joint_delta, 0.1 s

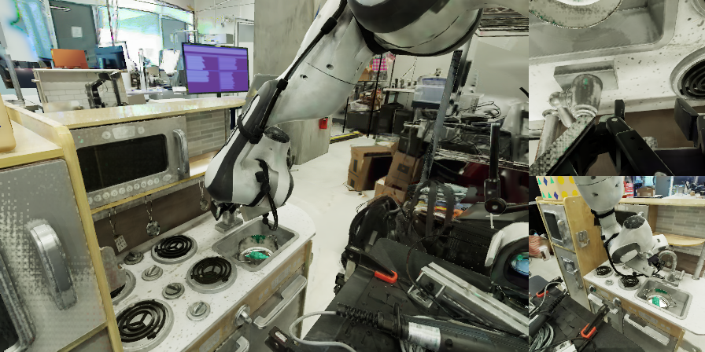R joints -14 62 10 -96 22 193 -31, 749 -103 113, 56 -4 -83, 7 100 0, 47. Camera 191 367 529, 61 -70 -37, -75 -66 3

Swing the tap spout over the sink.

R528502478507528520524499
